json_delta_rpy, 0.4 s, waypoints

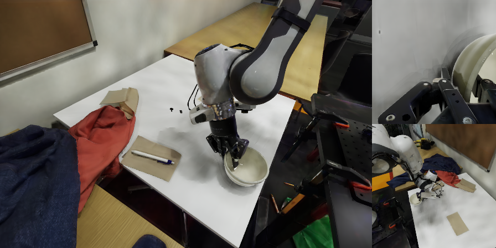R 409 56 24, -43 16 -89, -84 30 46, 31. Camera 453 450 508, 21 -70 -69, -93 -36 9

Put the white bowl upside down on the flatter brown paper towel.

{"arm": {"position": {"x": -0.5, "y": -0.3, "z": -4.4}, "rotation": {"roll": -0.7, "pitch": -0.9, "yaw": -1.1}}}
